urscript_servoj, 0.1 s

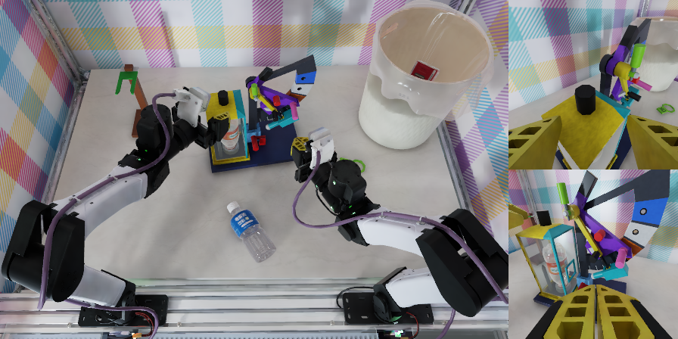R joints 33 78 23 51 5 2, 342 -105 196, 88 46 -7, 46 -89 -2, 0. L joints -23 83 48 24 15 3, 406 90 244, 78 -60 -19, -61 -79 1, 62. Camera -166 -6 948, 50 1 -87, -1 -100 -1
servoj([0.5743, 1.3582, 0.3948, 0.8988, 0.0865, 0.0362]) # right
rq_move(255) # right
servoj([-0.4022, 1.4509, 0.8388, 0.4270, 0.2564, 0.0477]) # left
rq_move(84) # left

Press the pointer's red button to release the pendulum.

servoj([0.6965, 1.5767, 0.5569, 1.0388, 0.4542, 0.0205]) # right
servoj([-0.3913, 1.4210, 0.8171, 0.4250, 0.2462, 0.0500]) # left
rq_move(81) # left
